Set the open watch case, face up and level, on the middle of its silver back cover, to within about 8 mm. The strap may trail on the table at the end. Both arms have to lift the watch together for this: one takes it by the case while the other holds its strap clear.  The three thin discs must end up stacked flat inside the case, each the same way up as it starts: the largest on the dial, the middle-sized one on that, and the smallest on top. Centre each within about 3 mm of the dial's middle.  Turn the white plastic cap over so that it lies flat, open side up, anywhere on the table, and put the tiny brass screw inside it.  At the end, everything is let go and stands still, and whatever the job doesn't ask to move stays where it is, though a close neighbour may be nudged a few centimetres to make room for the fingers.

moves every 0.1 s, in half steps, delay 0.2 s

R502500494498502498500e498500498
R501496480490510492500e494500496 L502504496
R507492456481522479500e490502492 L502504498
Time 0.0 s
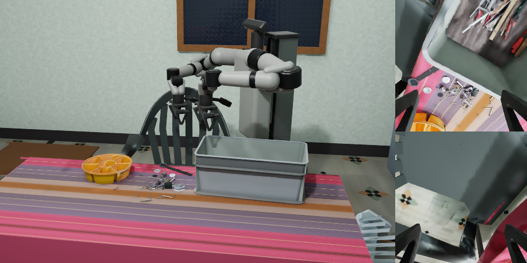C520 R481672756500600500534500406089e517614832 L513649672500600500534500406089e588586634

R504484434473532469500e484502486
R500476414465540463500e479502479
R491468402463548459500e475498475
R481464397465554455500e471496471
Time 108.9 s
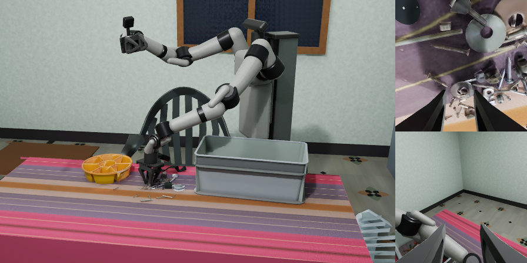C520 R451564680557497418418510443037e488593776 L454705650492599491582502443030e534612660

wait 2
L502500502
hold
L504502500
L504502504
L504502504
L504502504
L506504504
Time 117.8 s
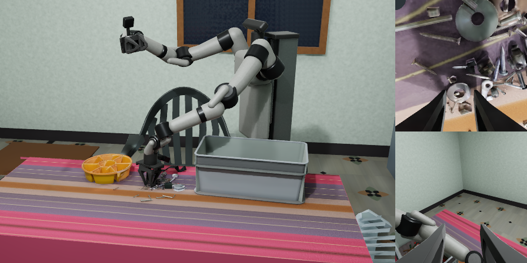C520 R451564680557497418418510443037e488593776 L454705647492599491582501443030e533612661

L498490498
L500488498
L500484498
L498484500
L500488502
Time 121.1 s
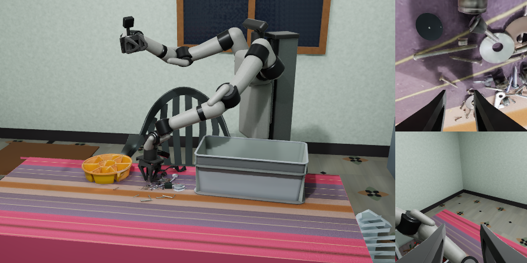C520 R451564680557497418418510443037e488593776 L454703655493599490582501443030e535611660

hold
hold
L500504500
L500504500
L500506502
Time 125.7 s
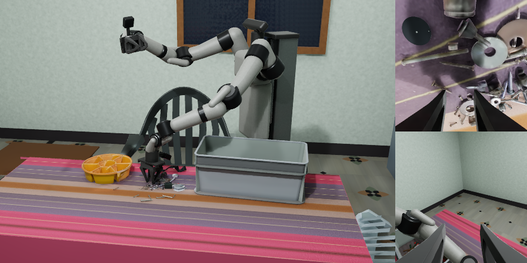C520 R451564680557497418418510443037e488593776 L455705654492599491582501443030e536612659

L498498494
L498498496
L496498498
L498498498
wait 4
L498496498
L496496496
L496494496
L494492502
L494488502
L494484502
L492478502
L496478498
L496482506504492498493
L494484512506486498493
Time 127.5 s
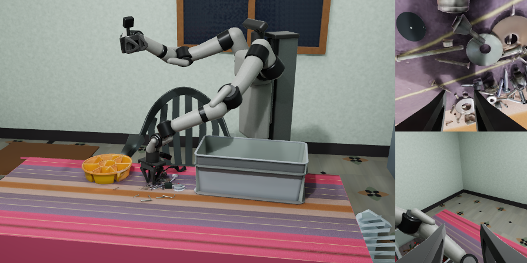C520 R451564680557497418418510443037e488593776 L456705653492599492583502444030e537611658

L494488512506482498489
L494488512506480496493
L496488510506480496490
L494488514508480496494
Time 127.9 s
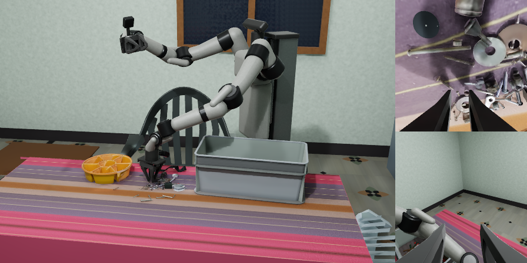C520 R451564680557497418418510443037e488593776 L456703654495600495588502453017e537611657

L492492512506490498500
L494500508
L494500508
L496502506
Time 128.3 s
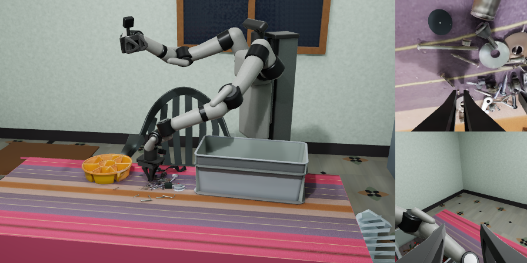C520 R451564680557497418418510443037e488593776 L456702655497600498593502464008e537611657

L492500508
L492500506
L494500506
L492500508
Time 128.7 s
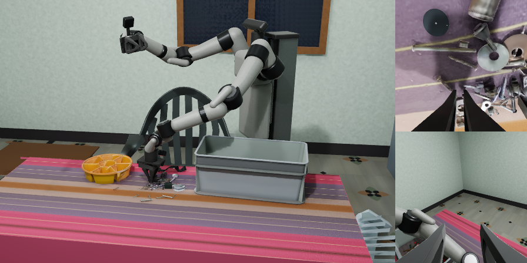C520 R451564680557497418418510443037e488593776 L456704654498600498593501464008e537612658

L492498508
L490494508
L492494508
L492494508
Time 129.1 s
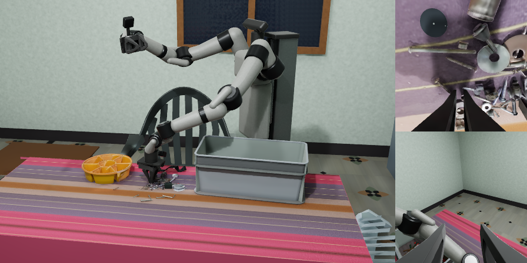C520 R451564680557497418418510443037e488593776 L457705654499600498593500464008e536612658

L492494508
L492496506
L494496504
L496496500
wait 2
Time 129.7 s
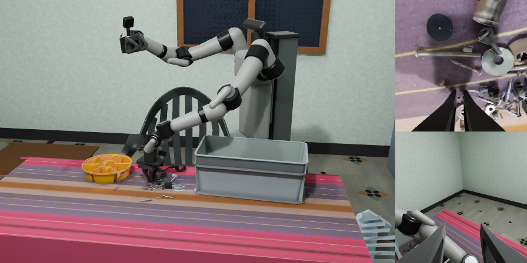C520 R451564680557497418418510443037e488593776 L456704655498600498593501463008e536613659

L500500500
L500502500
hold
L500502500
L500502498
L498502496
L498500494
L498500496
L500500496
L500502496
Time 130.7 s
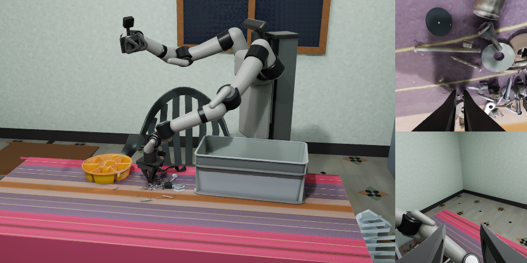C520 R451564680557497418418510443037e488593776 L455704654498600498593501463008e536613659

hold
hold
hold
hold
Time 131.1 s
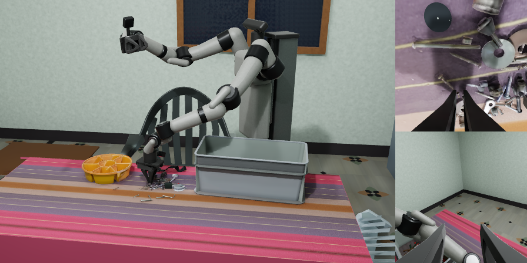C520 R451564680557497418418510443037e488593776 L455704654498600498593501463008e535613659

hold
L500502500
L500502500500500500505
L500502500500500500505
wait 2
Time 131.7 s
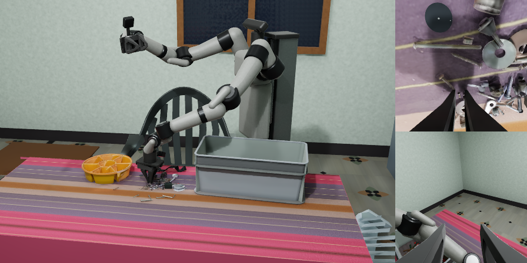C520 R451564680557497418418510443037e488593776 L455704654498600498593501463010e535613660

hold
hold
L502502500500500500507
L502502500500500500507
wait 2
